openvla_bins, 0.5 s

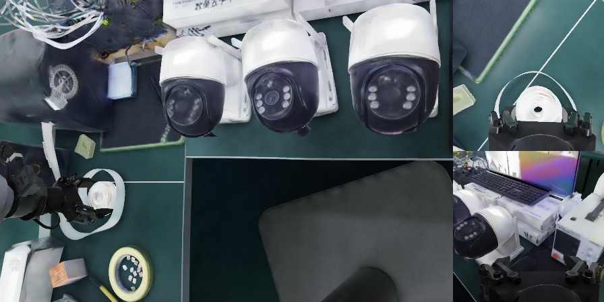R 354 -100 388, -17 -55 82, 67 -67 -31, 89. L -275 105 915, 49 7 87, 53 77 -36, 73. Camera 693, -49 -6 -87

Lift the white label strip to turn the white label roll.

128 128 128 128 128 128 255 127 136 125 128 128 128 148
